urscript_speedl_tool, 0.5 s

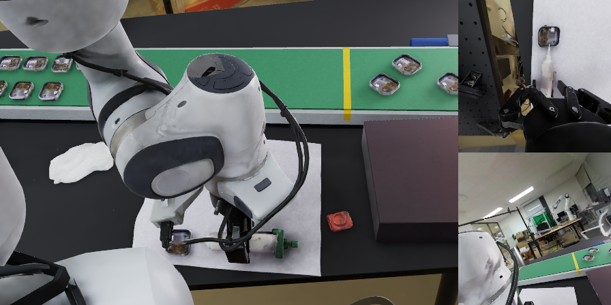R -53 726 436, -1 100 0, 12 0 99, 60. Camera 748, -8 76 64, 99 11 0

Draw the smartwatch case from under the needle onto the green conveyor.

speedl(in_tool([0.098, -0.004, -0.006, 0.00, -0.01, -0.01]), a=5)
rq_move(0)
